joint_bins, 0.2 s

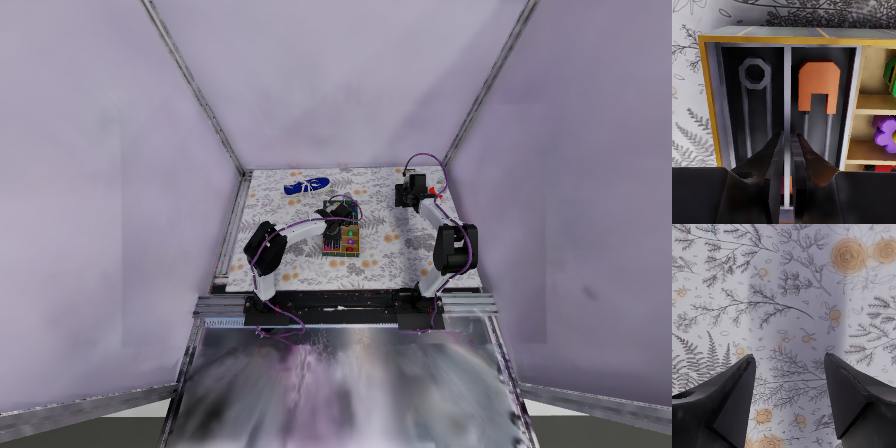R joints 3 97 68 -16 0 0, 442 -282 115, 70 4 -71, 5 -100 0, 50. L joints -46 108 76 -41 -16 -42, 286 44 51, 40 -1 -92, -3 -100 0, 4. Camera -169 10 958, 50 2 -86, 0 -100 -2

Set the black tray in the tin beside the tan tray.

128 128 128 128 128 128 152 127 129 124 133 126 129 0
